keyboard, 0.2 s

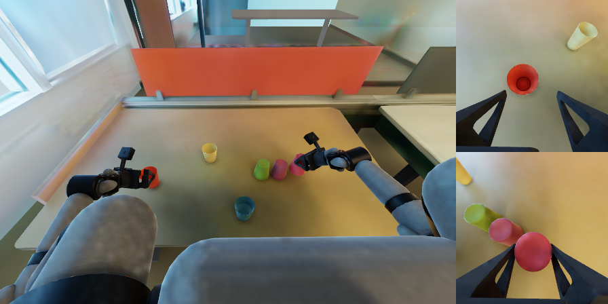R 330 580 514, -37 74 57, 86 3 51, 60. L -337 559 412, 20 72 67, 98 -11 -17, 88. Base. Camera 683, 0 72 70, 100 0 0

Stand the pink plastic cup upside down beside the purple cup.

R> f4 w1 l1 x6 L> a4 f3 s2 j2 z2
